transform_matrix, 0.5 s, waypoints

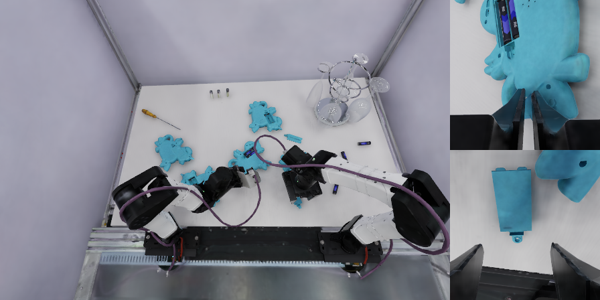R 146 -151 47, 11 4 -99, 24 -97 -2, 58. L 263 78 45, 72 -54 -44, -67 -37 -65, 7. Camera -152 50 934, 48 8 -87, 4 -100 -6
right matrix: 0.966 0.237 0.105 0.146 0.234 -0.971 0.041 -0.151 0.112 -0.015 -0.994 0.047; gripper: 0.058
left matrix: -0.189 -0.668 0.720 0.263 -0.758 -0.366 -0.539 0.078 0.624 -0.647 -0.437 0.045; gripper: 0.007

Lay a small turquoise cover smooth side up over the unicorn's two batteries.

right matrix: 0.964 0.241 0.115 0.145 0.239 -0.971 0.031 -0.153 0.119 -0.003 -0.993 0.049; gripper: 0.059
left matrix: -0.144 -0.723 0.676 0.250 -0.805 -0.311 -0.505 0.089 0.575 -0.617 -0.537 0.021
